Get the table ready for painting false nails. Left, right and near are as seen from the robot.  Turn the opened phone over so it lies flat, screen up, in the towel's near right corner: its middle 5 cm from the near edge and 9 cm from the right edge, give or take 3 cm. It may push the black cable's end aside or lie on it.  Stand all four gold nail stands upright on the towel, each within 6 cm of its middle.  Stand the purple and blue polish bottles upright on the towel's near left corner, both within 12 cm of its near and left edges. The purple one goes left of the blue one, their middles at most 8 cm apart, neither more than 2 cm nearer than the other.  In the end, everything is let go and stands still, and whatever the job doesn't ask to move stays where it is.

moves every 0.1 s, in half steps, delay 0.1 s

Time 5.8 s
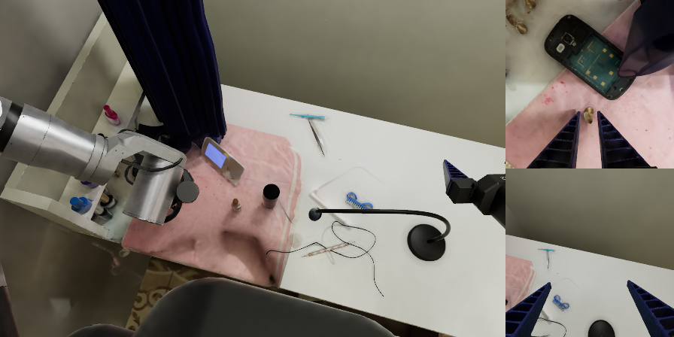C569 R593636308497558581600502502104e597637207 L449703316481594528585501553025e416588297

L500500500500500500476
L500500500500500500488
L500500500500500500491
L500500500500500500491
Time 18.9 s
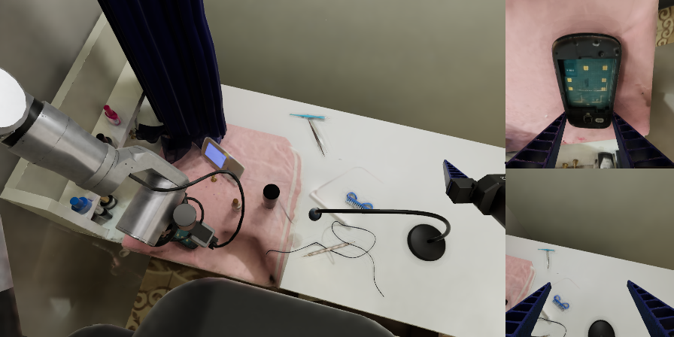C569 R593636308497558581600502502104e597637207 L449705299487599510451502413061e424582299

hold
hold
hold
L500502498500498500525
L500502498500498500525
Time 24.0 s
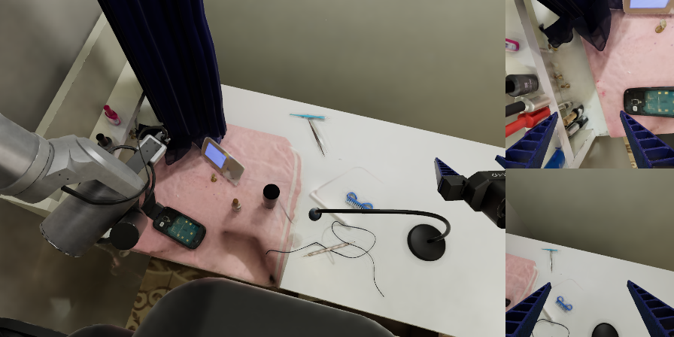C569 R588638312493558581600503506104e596638210 L438675311486589542579536450085e424551284

R430528544501488504500e489508527
R414532547501484504500e488506531
R400536548501482504500e489506535
R387540545500480502500e486506538
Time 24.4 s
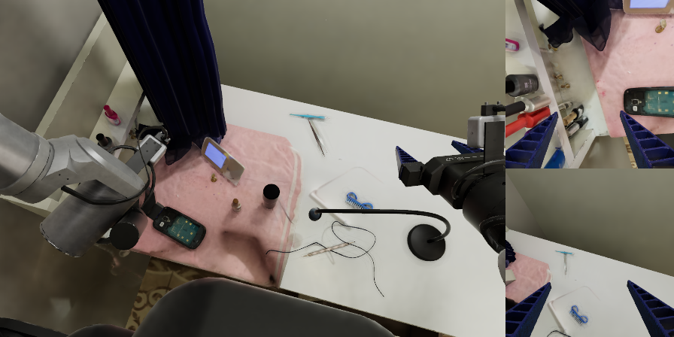C569 R574643320485557581599506514104e594639215 L438675311486589542579536450085e424551284

R375544539500478502500e484506540
R364546533500476502500e483504543
R356548523500474500500e481504543
R349550512500472500500e479504543
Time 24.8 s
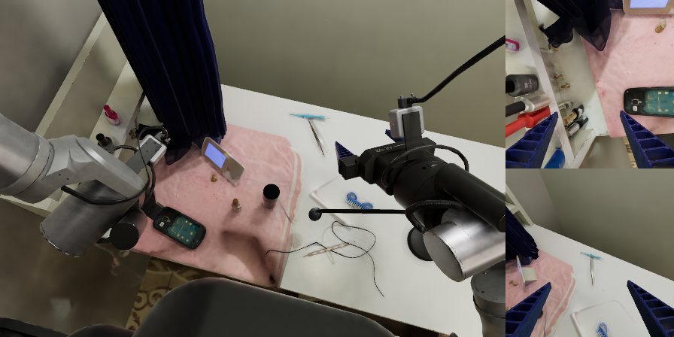C569 R548652327472556578595507530104e591640222 L438675311486589542579536450085e424551284

R344552499502470500500e478502541
R346556486502470498500e480500539
R349558471501468496500e478500540
R354558458501466496500e479498537
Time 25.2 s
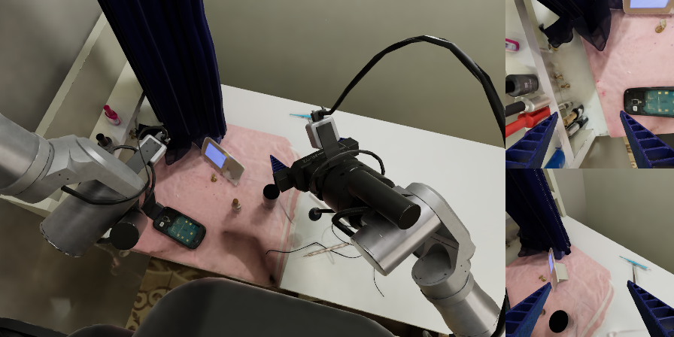C569 R517663326456555571587506549104e587641231 L438675311486589542579536450085e424551284

R362560446501466496500e480498533
R374562435501468496500e480496531
R386562428501468496500e482496528
R402560423501468494500e483496526
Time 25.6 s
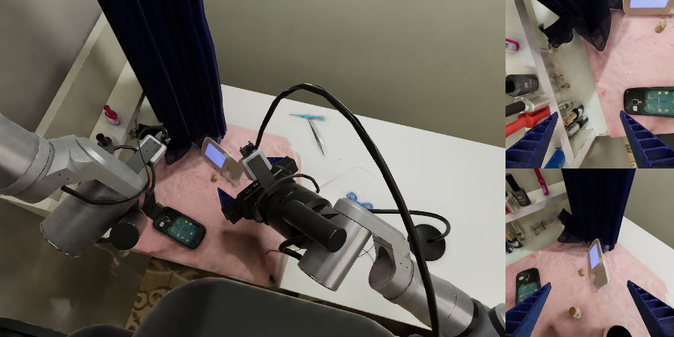C569 R489674315442556560574504568104e583640237 L438675311486589542579536450085e424551284

R418556422501470494500e485496524
R430552423501472496500e486494521
R444550428501476496500e490494519
R458544437501480496500e489496515
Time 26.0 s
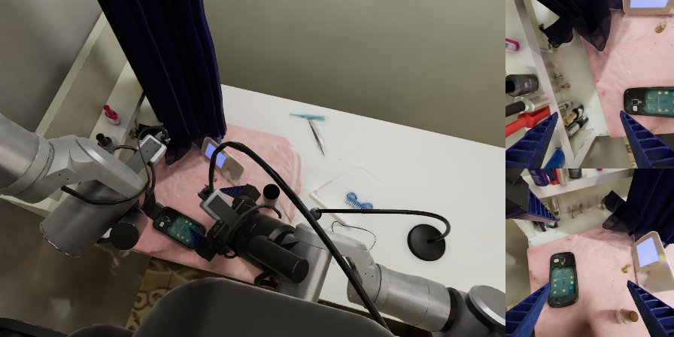C569 R473685299433557547558501581104e580639242 L438675311486589542579536450085e424551284

R470534447499482496500e492496512
R482524463499488496500e494496509
R489514478500492498500e495498505
R494506491e498500502
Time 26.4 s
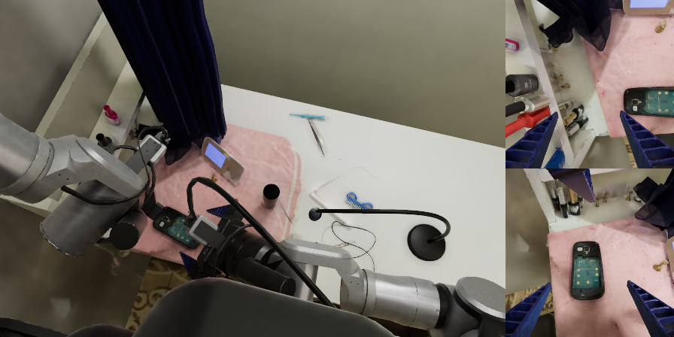C569 R467692290430559540549501587104e578639244 L438675311486589542579536450085e424551284

hold
hold
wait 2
R495522503500502500494
R489544506500502500494
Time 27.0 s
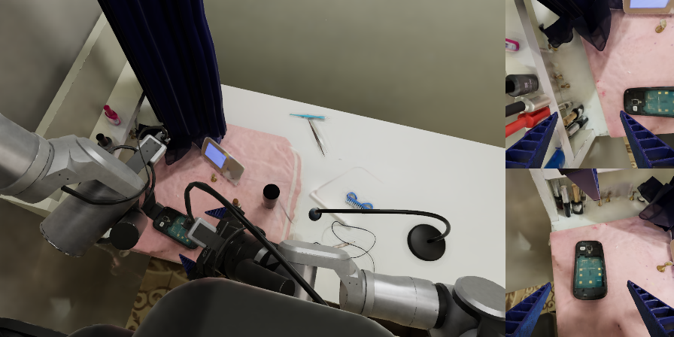C569 R467693289429559539548500587103e577639244 L438675311486589542579536450085e424551284

R489554506500502500488
R491548508502502500488
R495536505502502500488
R497528503500502500488
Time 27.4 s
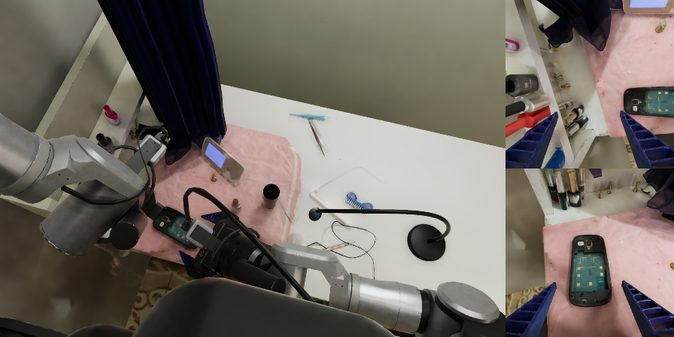C569 R464701291429558540550500587088e574643242 L438675311486589542579536450085e424551284

R498516502500500500488
R500506502500500498488
R500502502500500498488
R500500500500500500488
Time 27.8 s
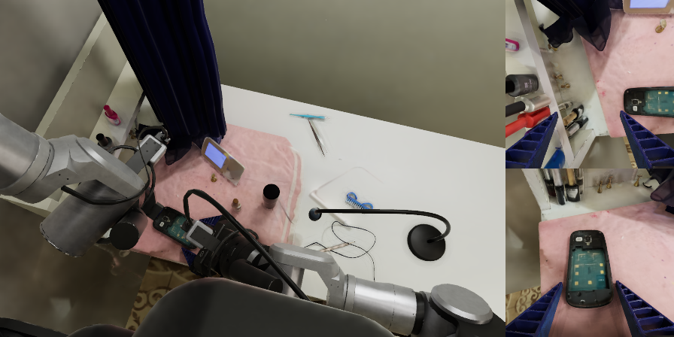C569 R464704291430559540550500587071e572644241 L438675311486589542579536450085e424551284

R500500498500500500488
R502500498500500500488
R502500500500500500488
R502500500500500500494
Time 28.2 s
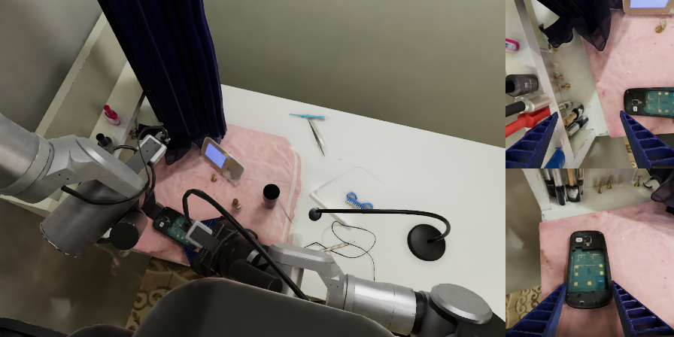C569 R464704291430559540550500587061e572644242 L438675311486589542579536450085e424551284

R500500500500500500494
R500486500500500500494
R500470500500500500504
R523446491
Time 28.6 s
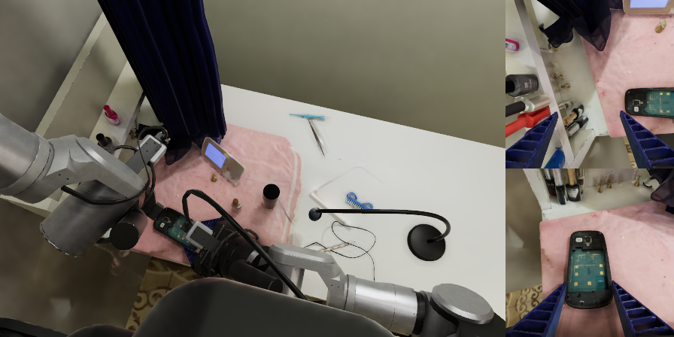C569 R464703291430559540550500587061e574643241 L438675311486589542579536450085e424551284

R544432478503500503500
R555426472
R553422468
R559428469501500504500
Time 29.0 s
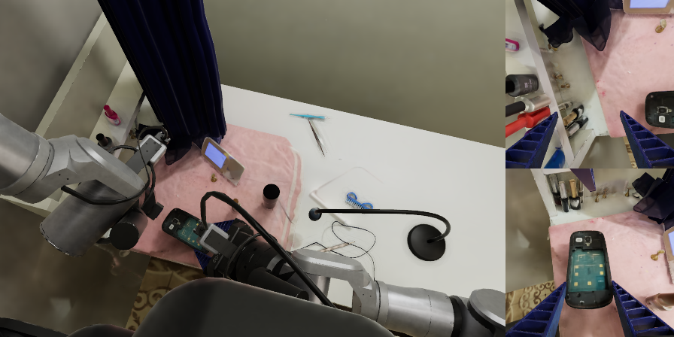C569 R474691286430558541550500587061e584637239 L438675311486589542579536450085e424551284

R561434469
R564440464501500504500
R561438462
R536462478470524523500
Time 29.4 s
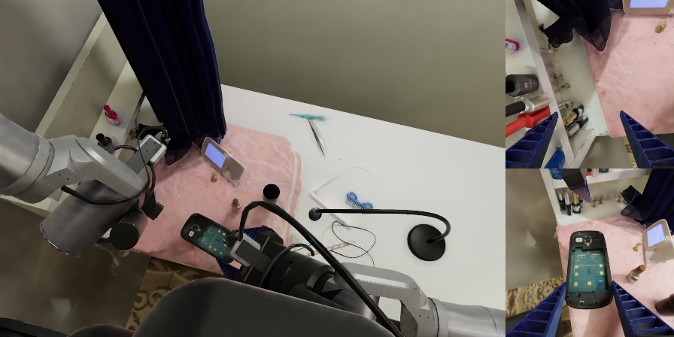C569 R487678280429557541550500586061e597627232 L438675311486589542579536450085e424551284

R507484494437550540500
R500498502426558545500
R501498504426558545500
R501498504426560545500
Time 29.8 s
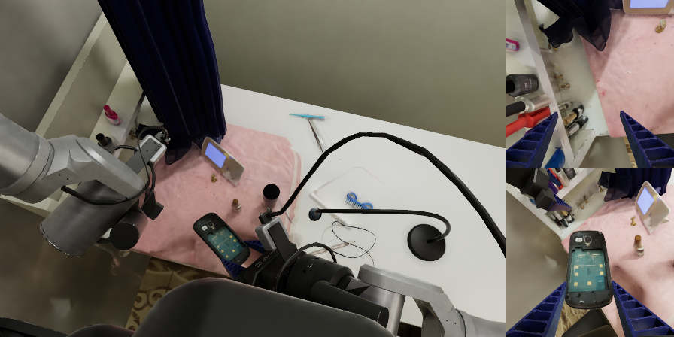C569 R490675277428556541569548554061e601627224 L438675311486589542579536450085e424551284

R499496506425560543500
R501498504425558543500
R501498504426560545500
R501500504424560545500
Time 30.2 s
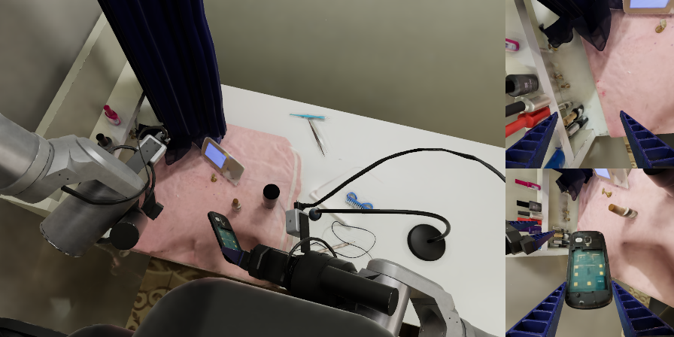C569 R490675277428556541556582487061e598633217 L438675311486589542579536450085e424551284

R500498502424560545500
R503498503425560543500
R500498502425558543500
R500498502426558545500
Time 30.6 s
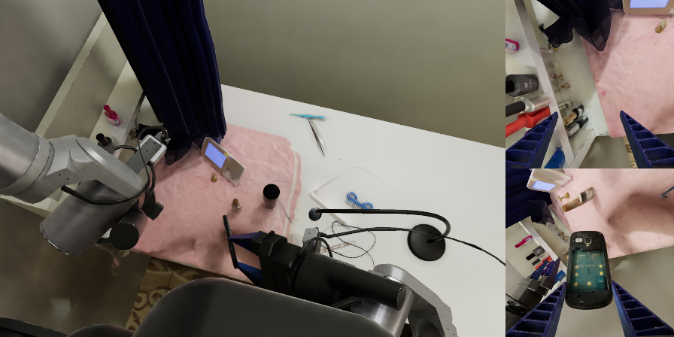C569 R490675277428556541511567427061e593641206 L438675311486589542579536450085e424551284

R502500502426560545500
R502500502424560545500
R501498504425560543500
R501496504458534523500
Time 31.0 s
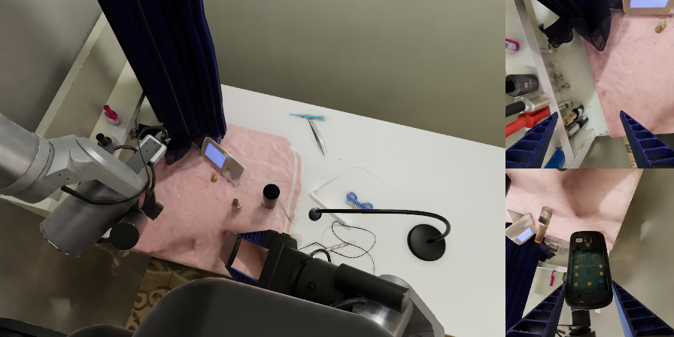C569 R490675277428556541459513410061e584649196 L438675311486589542579536450085e424551284

R501496504491508506500
R503498503
hold
hold
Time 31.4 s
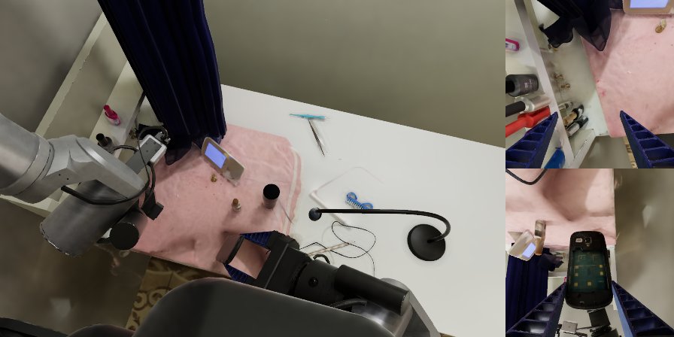C569 R490675277428556541450500413061e580651194 L438675311486589542579536450085e424551284

R500496502
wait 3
R503524516
R506552529502500502500
R505546522
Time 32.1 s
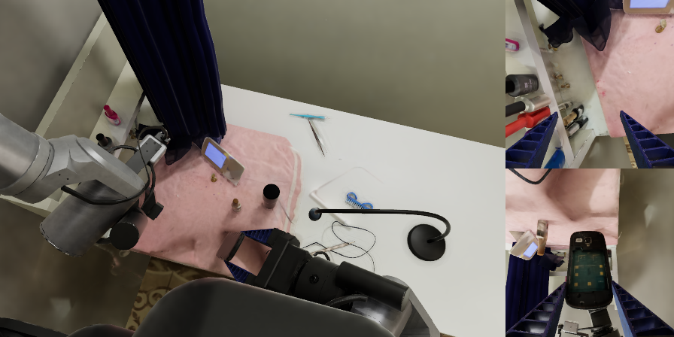C569 R491678280428555542451501413061e580651194 L438675311486589542579536450085e424551284

R512530499494502493500
R518520488494500489500
R529526484492500481500
R535530482489500478500
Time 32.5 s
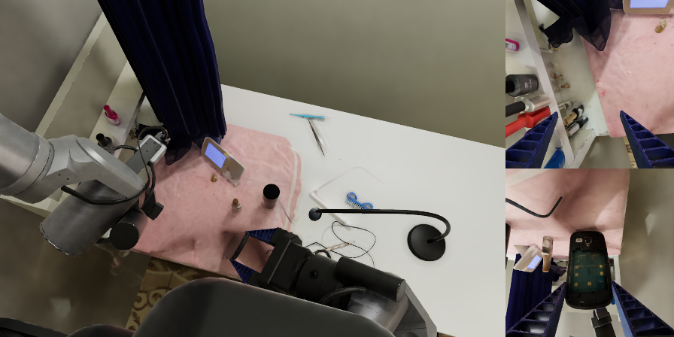C569 R493684280431560540450500413061e580651195 L438675311486589542579536450085e424551284

R537540482487500476500
R537548482487500476500
R531548483487500476500
R525550484487500476500
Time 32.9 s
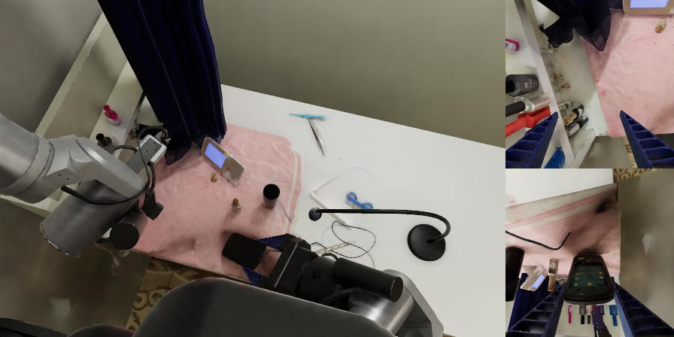C569 R500691276441573534450500413062e581650197 L438675311486589542579536450085e424551284

R516546490489500478500
R513546493490500480500
R507540496493500487500
R507538496496500491500
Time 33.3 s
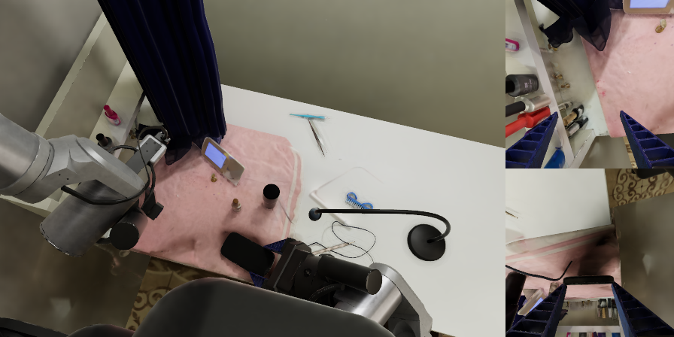C569 R503699275451583528450500413062e580652201 L438675311486589542579536450085e424551284

R505524497497500495514
R503510497498500498514
R502504500500500498510
hold
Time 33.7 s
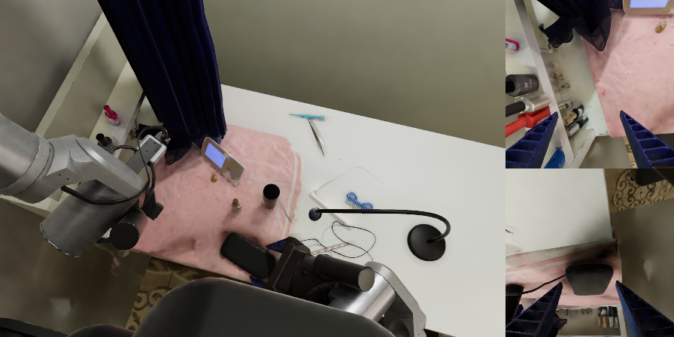C569 R504703274453584527450500413074e579652201 L438675311486589542579536450085e424551284

hold
hold
hold
R505464497
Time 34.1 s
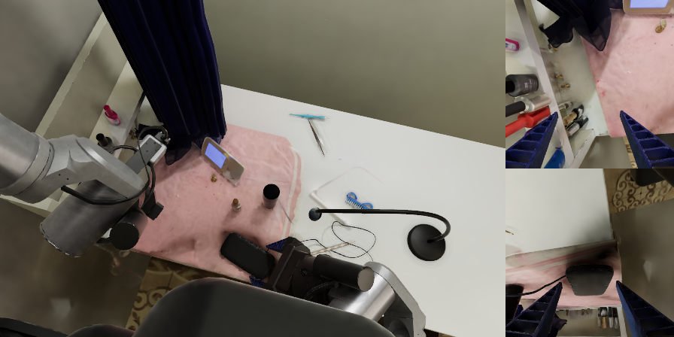C569 R504703274454584527450500413074e579652201 L438675311486589542579536450085e424551284

R509424494
R536410494509500514500
R563422489516500527500
R586430484516502527500
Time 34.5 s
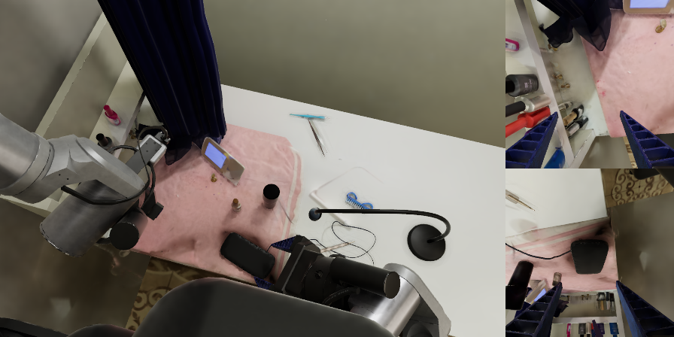C569 R508689273448580529451500413074e585648199 L438675311486589542579536450085e424551284

R584424482516502527500
R553456491509504514500
R522492497
hold
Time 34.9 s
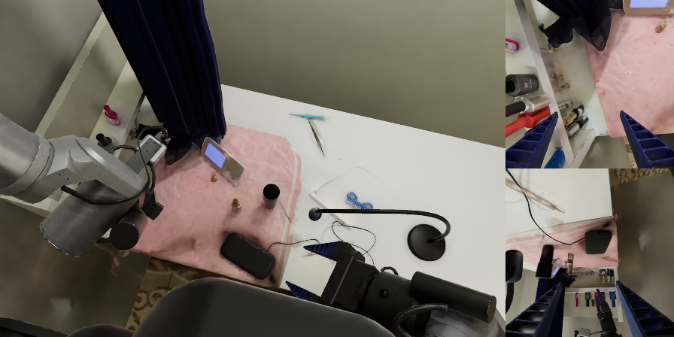C569 R521678270438569536450500414074e595634183 L438675311486589542579536450085e424551284

hold
hold
L500500500500500500460
L500500500500500500460
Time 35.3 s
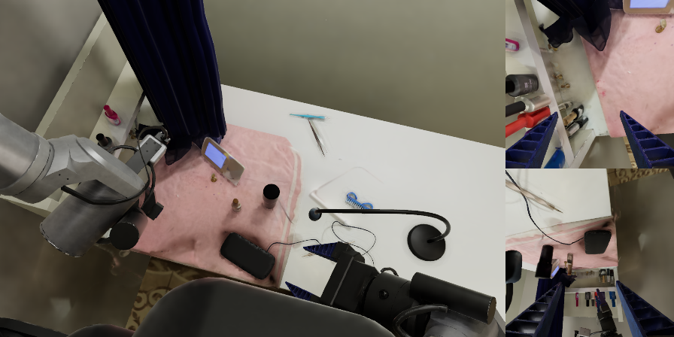C569 R521678270438569536450500414074e595634183 L438675311486589542579536450079e424551284

L500500500500500500460
L500500500500500500472
L500500500500500500484
L500500500500500500494
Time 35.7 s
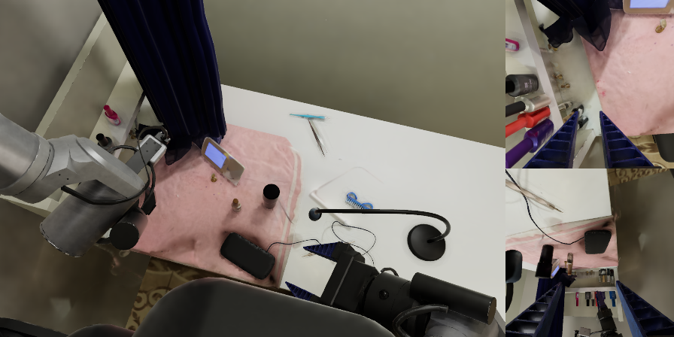C569 R521678270438569537450500414074e595634183 L438675311486589542579536450028e424551284

hold
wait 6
L497500505502498500500e498504502
L494504518507494503500e503514512
L489512533511486504500e509530525
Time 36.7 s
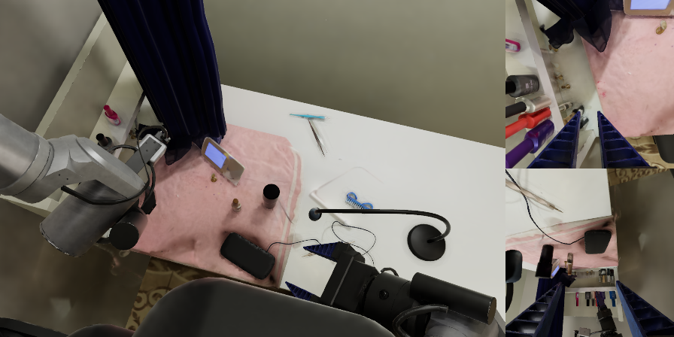C569 R521678270438569537450500414074e595634183 L437675312485589543579537451025e424552285

L492520547517482503500e515544534
L492526557523476503500e517560541
L492534557525472503500e516576546
L493540555529468500500e514588544
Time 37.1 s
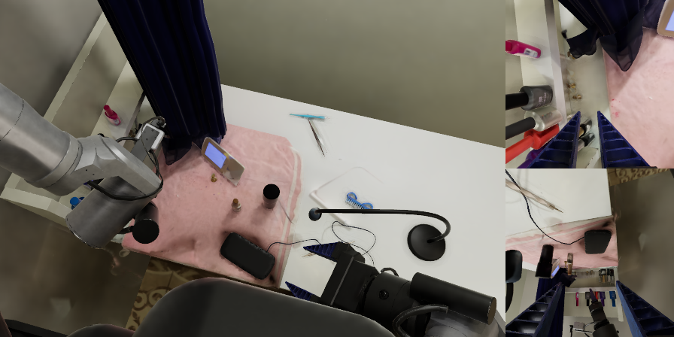C569 R521678270438569537450500414074e595634183 L435679322475581553584545470025e427561292

L492544549532464495500e511598541
L492550539533460493500e507608533
L487550525535458492500e503616524
L481552508535456490500e499618515
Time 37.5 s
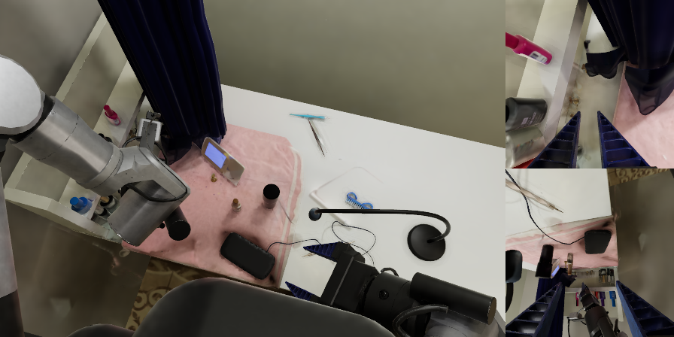C569 R521678270438569537450500414074e595634183 L433687332462568562589545505025e429581299

L474550493533454491500e495614503
L467544480531454493500e491608494
L463538471529456494500e489600486
L459534464526460497500e488586482
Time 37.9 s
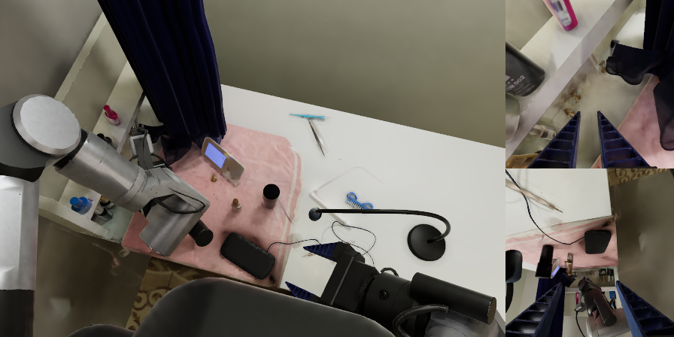C569 R521678270438569537450500414074e595634183 L427696331445555563583534544025e428603300

L463526463520466500500e490570482
L471518467515474501500e492552483
L481510479508486500500e494530489
L494506491504494499500e497512495
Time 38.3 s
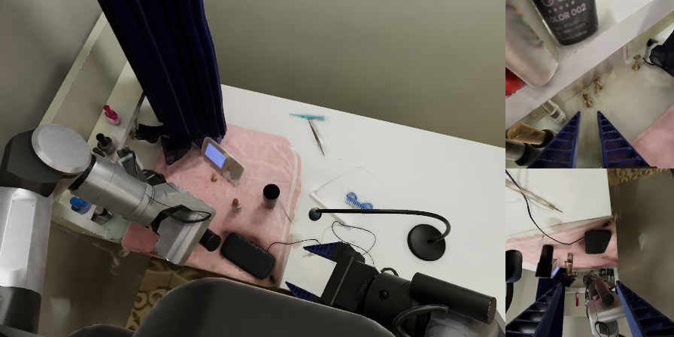C569 R521678270438569537450500414074e595634183 L420700325432547556572526565025e426616297

hold
hold
hold
hold
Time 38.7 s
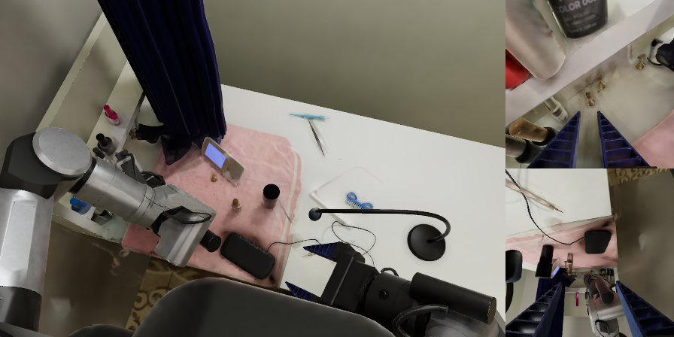C569 R521678270438569537450500414074e595634183 L420701324431546556571525566025e426618296

L488506511498496502500e497506497
L466516532499486506500e492516491
L455518538499482506500e492520491
L472510520501488504500e495510495
L493502504
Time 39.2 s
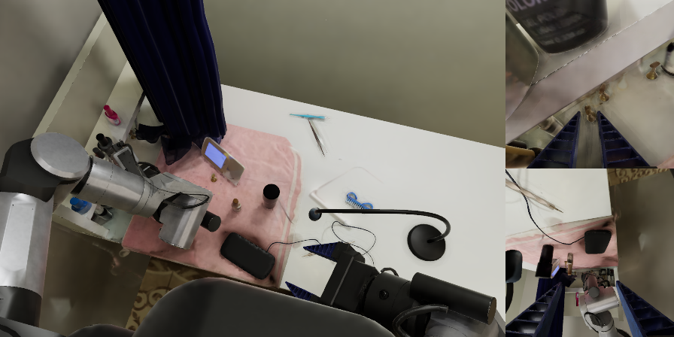C569 R521678270438569537450500414074e595634183 L414703329425544550564528571025e425620295

hold
hold
hold
hold
L500500500500500500476
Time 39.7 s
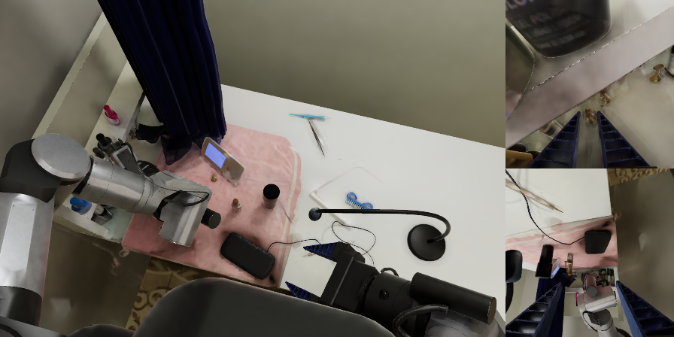C569 R521678270438569537450500414074e595634183 L413703329425544549563528572025e425620295

L500500500500500500476
L500500500500500500488
L500500500500500500494
L500500500500500500494
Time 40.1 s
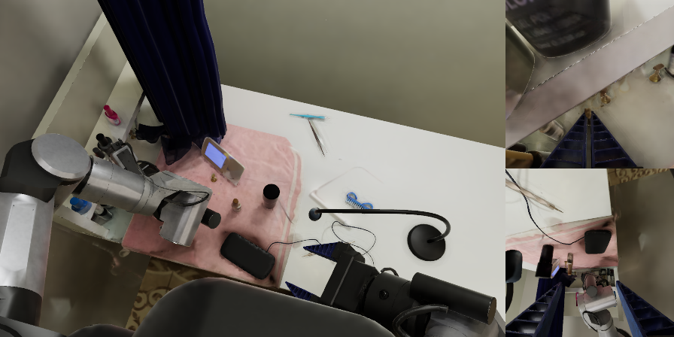C569 R521678270438569537450500414074e595634183 L413703329425544549563528572007e425620295

L500500500500500500494
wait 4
L505498505500506500494e498496500
L520490516500520502494e499490504
L538478527501538504494e499480506
L560468530501554504494e498472511
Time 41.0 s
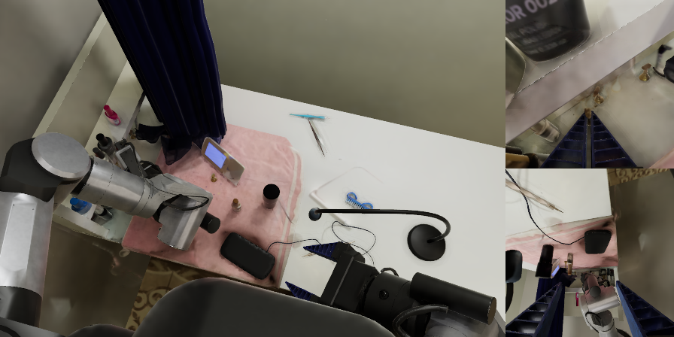C569 R521678270438569537450500414074e595634183 L417702332430543557570528565007e425619295

L576462522499564506494e499466513
L587460506497568507494e501462512
L593458486495570503494e499458513
L593458468494570501494e496456511
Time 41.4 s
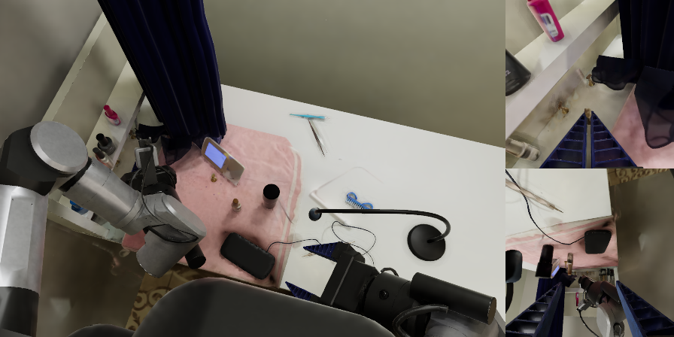C569 R521678270438569537450500414074e595634183 L434694335461542582591530527007e425613297

L586460451492564500494e498458509
L571464440491554498494e497462507
L557466441491542496494e497468505
L538474449491530498494e498476502
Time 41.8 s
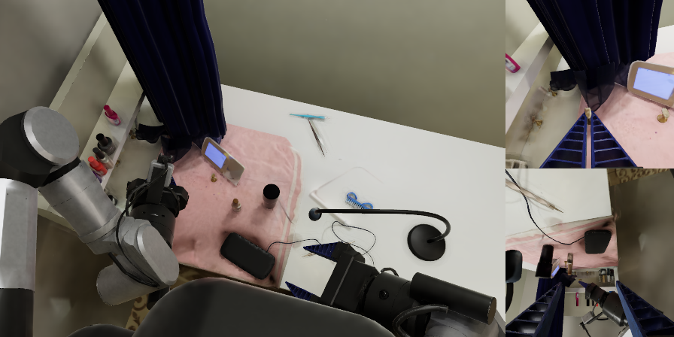C569 R521678270438569537450500414074e595634183 L451686326500546589595529485007e424605299

L522482469496518499494e498484502
L505492487498508500494e500494500
hold
hold
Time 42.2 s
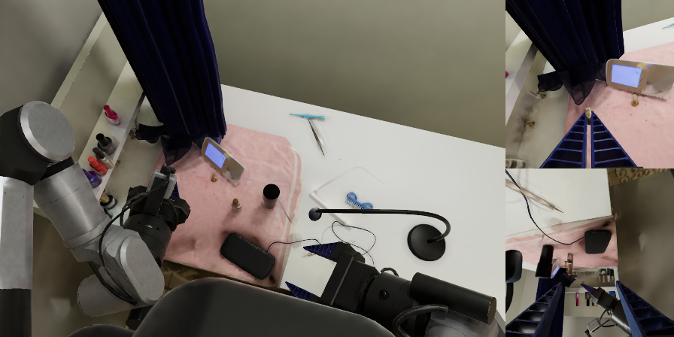C569 R521678270438569537450500414074e595634183 L455683320510549587593527474007e424602299

hold
hold
L516514501500506498494e502510500
L558544502498518490494e503532495
L600576497496532482494e502558489
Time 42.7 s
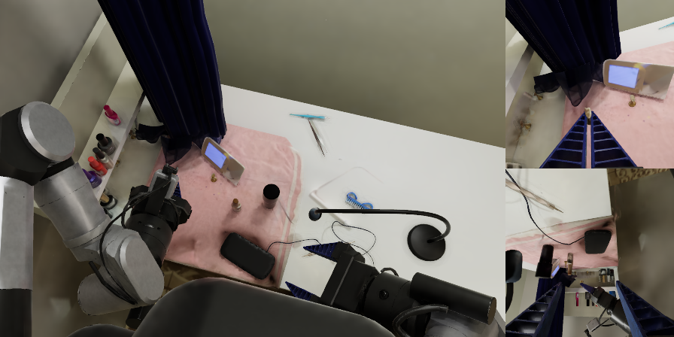C569 R521678270438569537450500414074e595634183 L459685320515549586592525470007e424604299

L618586489496540480494e501570485
L604578480499538486494e501566484
L566552484501526494494e501546485
L525524493500510498494e501520494
